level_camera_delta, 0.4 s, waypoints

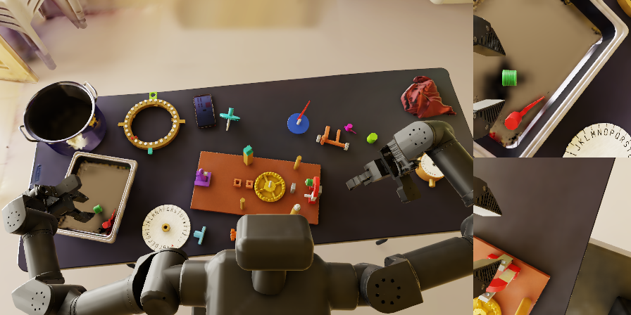R 392 1169 390, -21 98 0, -92 -19 -35, 59. L -569 1261 335, 21 97 15, 50 2 -87, 60. Camera 1351, -2 92 39, 100 2 0

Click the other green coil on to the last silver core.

R500500500500500500501 L510547507500500499501
